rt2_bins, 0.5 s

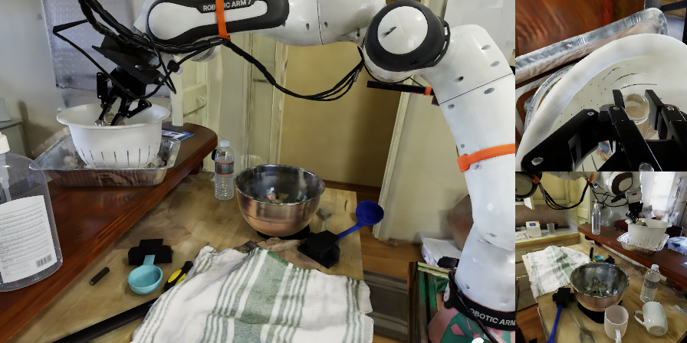R 834 50 325, 45 26 -86, 84 19 50, 23. Camera 218 630 539, 34 -85 -39, -92 -39 5

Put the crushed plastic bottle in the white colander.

0 128 128 128 128 128 127 148
